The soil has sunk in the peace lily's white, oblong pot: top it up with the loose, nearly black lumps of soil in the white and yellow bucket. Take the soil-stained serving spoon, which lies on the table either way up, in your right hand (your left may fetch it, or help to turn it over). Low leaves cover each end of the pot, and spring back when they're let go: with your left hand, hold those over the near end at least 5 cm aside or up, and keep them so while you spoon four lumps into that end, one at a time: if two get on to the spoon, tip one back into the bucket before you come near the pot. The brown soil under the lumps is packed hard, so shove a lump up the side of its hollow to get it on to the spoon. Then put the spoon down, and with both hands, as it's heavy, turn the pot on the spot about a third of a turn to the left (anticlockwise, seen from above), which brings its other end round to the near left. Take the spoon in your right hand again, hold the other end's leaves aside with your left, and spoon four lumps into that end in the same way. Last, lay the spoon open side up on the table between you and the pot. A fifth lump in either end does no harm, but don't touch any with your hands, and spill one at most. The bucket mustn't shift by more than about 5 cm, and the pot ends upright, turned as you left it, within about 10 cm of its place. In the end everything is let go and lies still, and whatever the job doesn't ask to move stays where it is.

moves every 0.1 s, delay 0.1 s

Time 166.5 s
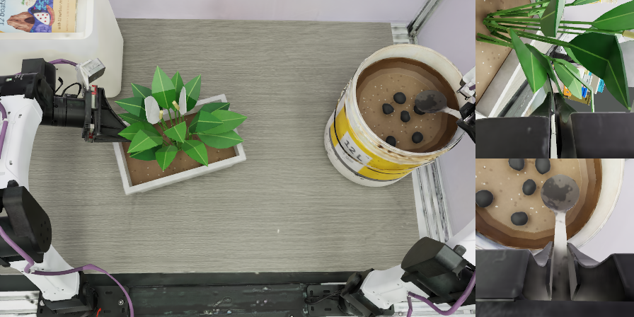C572 R617689341475570566572468562015 L455708337592537510537407495000

R495495502493503484490
R498491500495504483490
R500487499496504482490
R500484499496504481490
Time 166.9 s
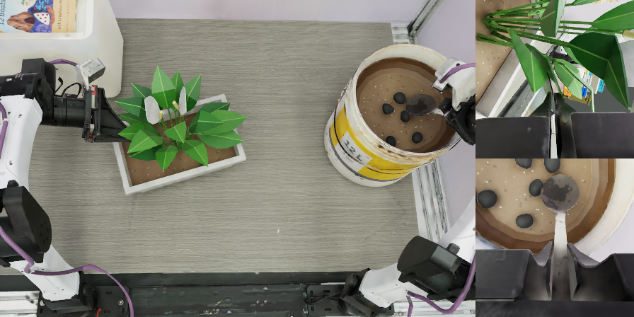C572 R613691343482579559567466566015 L455708337592537510537407495000

R498483499496504480490
R497483499496503481490
R496486499496503483490
R500489497498503488490
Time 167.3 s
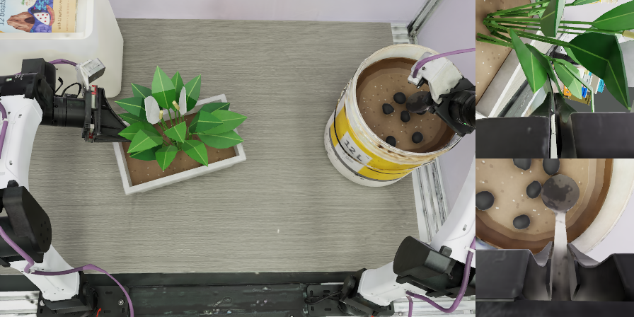C572 R610689345495583555559458569015 L455708337592537510537407495000

R503494496499503492490
R506500495499504496490
R506503495500503497490
R503501496501503498490
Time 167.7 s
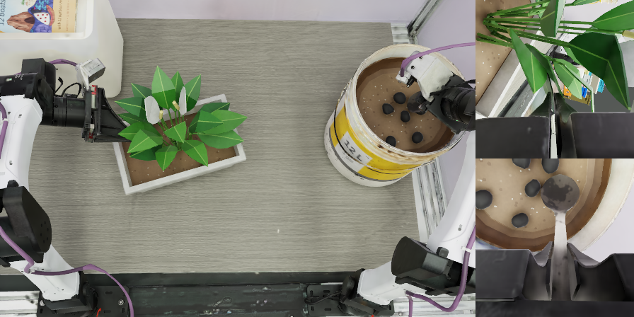C572 R609690345500585552557457570015 L455708337592537510537407495000

R500496498502503497490
R493497502501503498490
R485497505501503498490
R481498507
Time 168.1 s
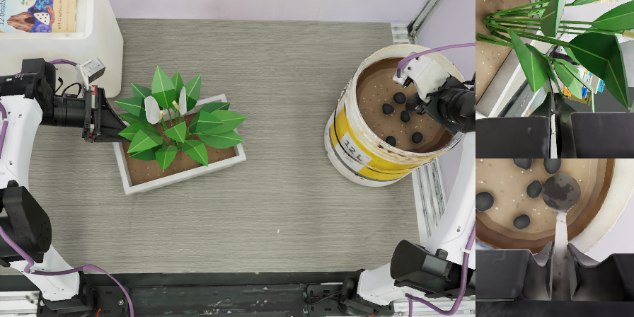C572 R607690346502585553557455569015 L455708337592537510537407495000

R480498507501503499490
R480498507500503499490
R480498508500503499490
R488498506500503499490
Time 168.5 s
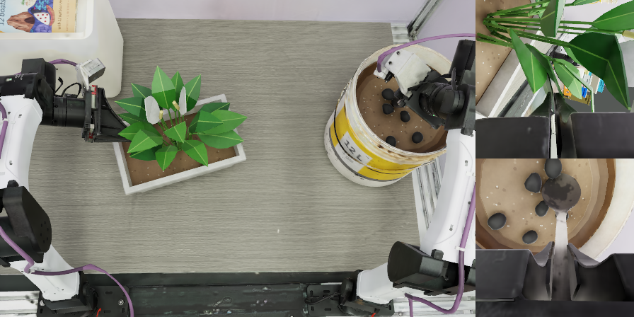C572 R600690349502584554557455569015 L455708337592537510537407495000

R490498507500504499490
R491498508500504500490
R490498509
R490499508
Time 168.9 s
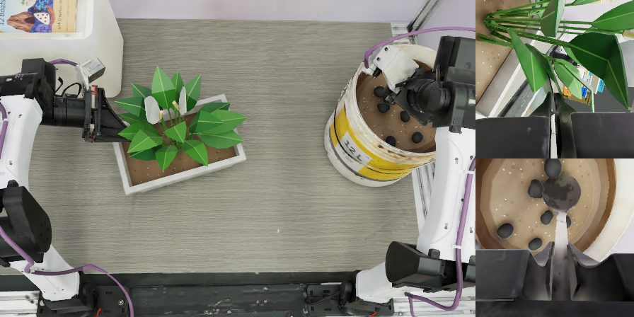C572 R595690351503584553557455568015 L455708337592537510537407495000

R492499506500501500490
R493499506
R493499506
R493499506
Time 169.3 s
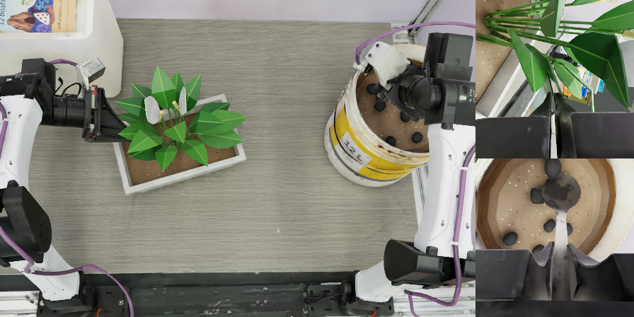C572 R592690352502584554557455569015 L455708337592537510537407495000

R494499506
R497499505
R500499504
R503498503
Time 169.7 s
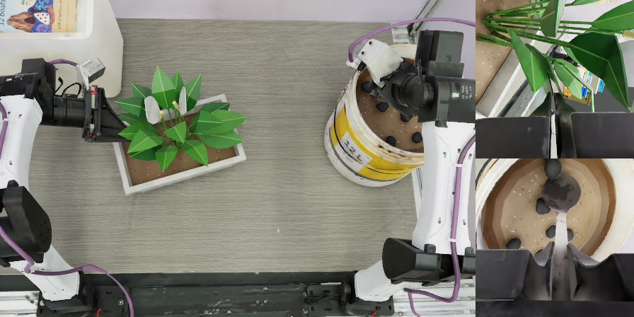C572 R589690353502584554557455569015 L455708337592537510537407495000

R503498502
R503498502
R502499501
R502499499
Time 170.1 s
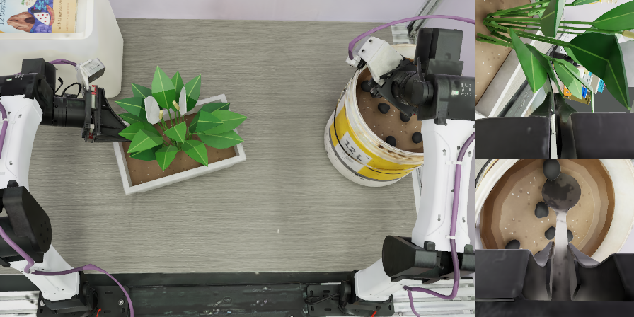C572 R589690354502584554558455568015 L455708337592537510537407495000

R502499499
R501499499
hold
hold
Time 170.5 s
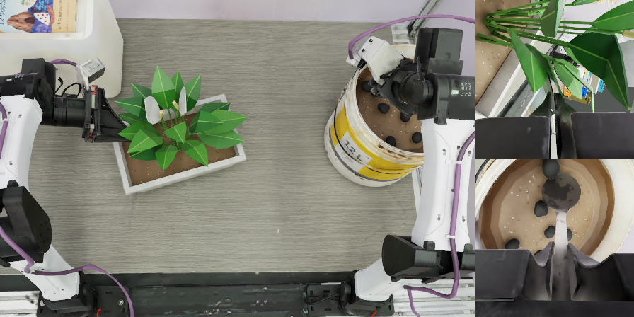C572 R590690354503585553558455568015 L455708337592537510537407495000

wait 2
R500498499505502503490
R500496499509505506490
R500497496512508508490
R501497492513509509490
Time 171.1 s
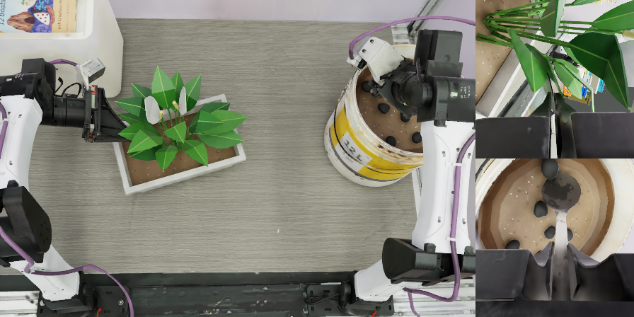C572 R590690353503583555560454566015 L455708337592537510537407495000

R500498492514509510490
R500498492515509510490
R500499494515509510490
R499499496514508510490
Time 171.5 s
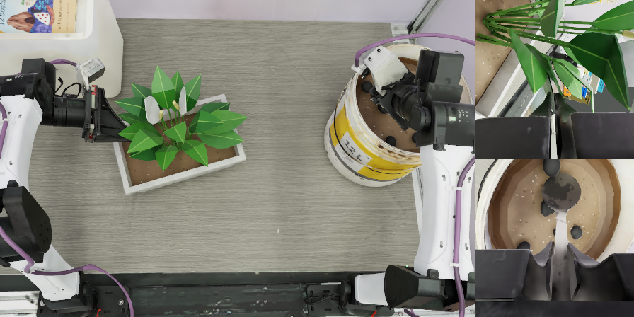C572 R589692349503578562568453556015 L455708337593537510537407495000

R499501497514508510490
R499502498515508511490
R499505497515509511490
R498507496514509511490
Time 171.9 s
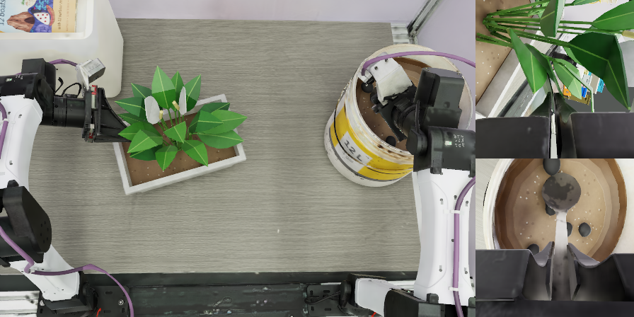C572 R589694346503572569576453545015 L455708337593536510537407495000

R496506499511506509490
R495505502508503507490
R494504506505501506490
R494504507505500505490
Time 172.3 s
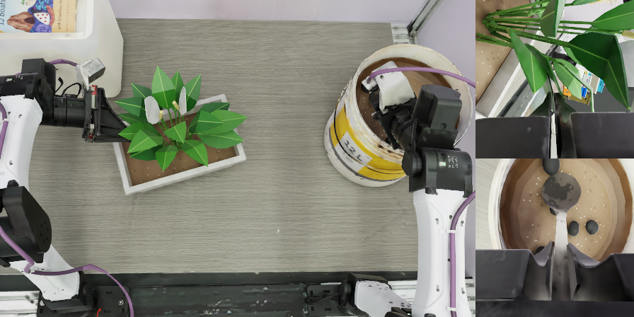C572 R588696344504567574582455536015 L455708337593536510537407495000

R493504507504499505490
R492505507504499504490
R491504506504498504490
R490504506503498503490
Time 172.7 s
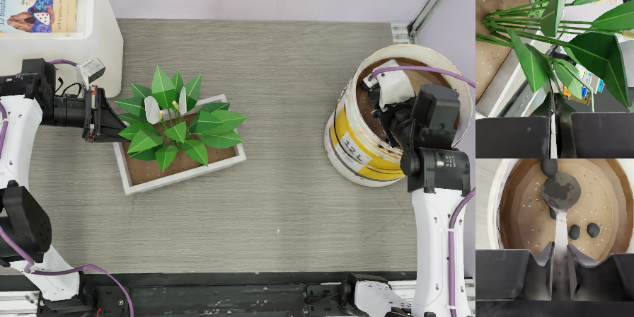C572 R588697346504565576583456534015 L455708337593536510537407495000

R489503506502498503490
R488502506502498503490
R489501507502499503490
R491500508503499504490
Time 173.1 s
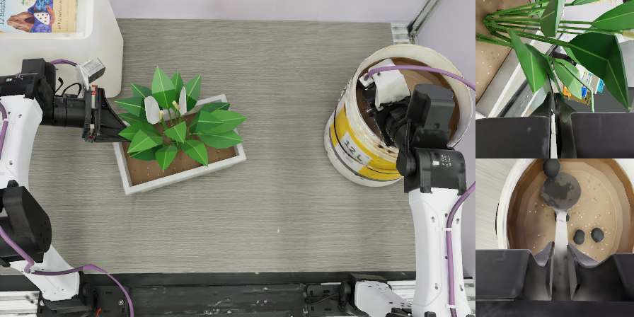C572 R586697346502564576584457534015 L455708337593536510537407495000

R490499508503499505490
R490497509504499507490
R489496510504498508490
R487494510505498509490
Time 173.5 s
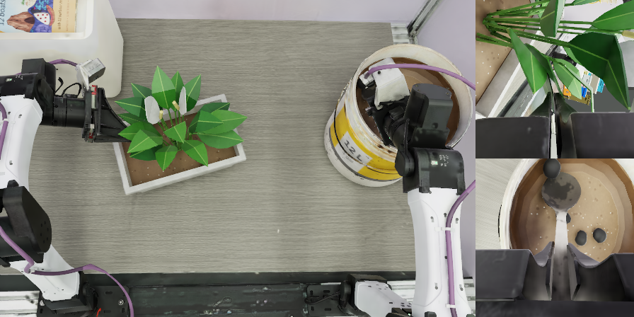C572 R585697347502564577586459532015 L455708337593536510537407495000

R489494509507497513490
R490494508508497517490
R493494507510498520490
R495495504510498521490
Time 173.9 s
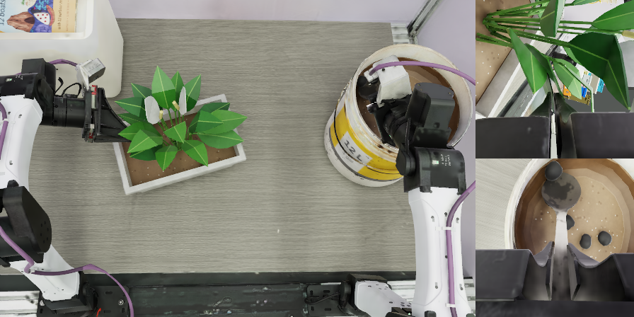C572 R584697348499563578589466529015 L455708337593536510537407495000

R493494503511498521490
R493493502511498521490
R493491502512498522490
R494489501513498523490
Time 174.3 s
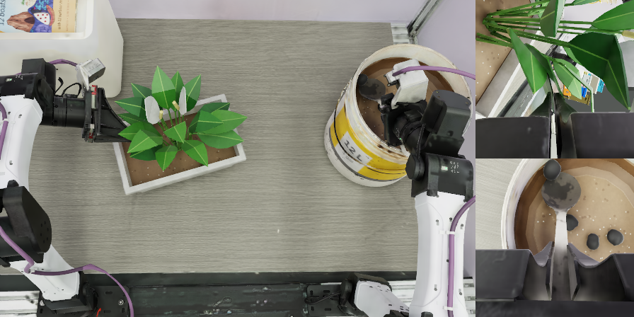C572 R585699347491558581595481524015 L455708337593536510537407495000

R494488501513498524490
R495488501513498524490
R498486500514497521490
R499485498514497518490
